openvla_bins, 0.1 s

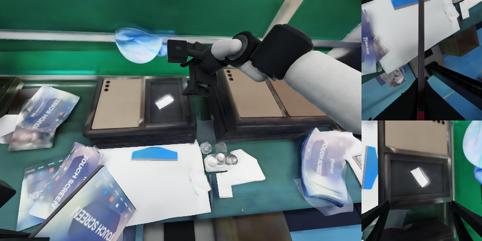R 12 -123 424, -57 17 80, -4 -98 18, 89. L -237 205 239, 32 30 90, 90 19 -38, 7. Camera 624, 9 -47 -88

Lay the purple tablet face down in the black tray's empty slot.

128 128 128 128 128 128 253 129 121 124 134 123 148 0
